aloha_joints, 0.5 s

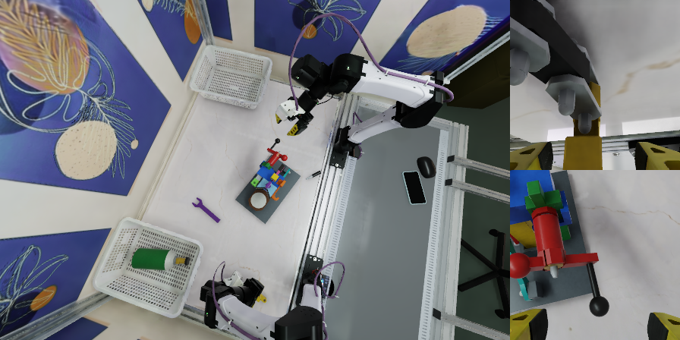R joints 3 73 76 -63 -33 -43, 289 -200 245, 38 56 -74, 82 -57 0, 51. L joints 15 109 70 -80 -15 28, 197 405 51, -53 14 -84, -27 -96 1, 45. Camera 293 115 847, 8 -22 -97, -95 -31 -1
[0.268, 1.896, 1.221, -1.401, -0.268, 0.481, 0.48, 0.054, 1.273, 1.323, -1.096, -0.572, -0.758, 0.55]

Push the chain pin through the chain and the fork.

[0.268, 1.896, 1.221, -1.392, -0.275, 0.481, 0.00, 0.428, 1.122, 1.367, -1.401, -0.147, -0.329, 0.32]
